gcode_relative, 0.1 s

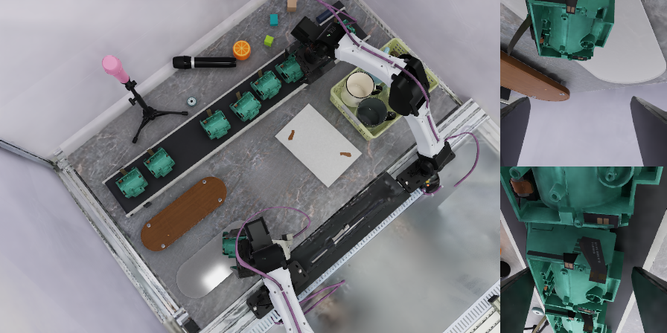R 501 -177 76, 24 -2 -97, -97 3 -24, 82. L 170 338 103, 24 21 -95, -85 51 -10, 82. Camera 138 300 1402, 15 -12 -98, -62 -78 0

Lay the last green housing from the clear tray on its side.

T1 G91 G1 X0.0 Y0.0 Z0.0 A0.0 B0.0 C0.0 S83.1
T2 G91 G1 X-0.7 Y-2.7 Z-2.4 A0.0 B0.0 C-1.0 S82.8
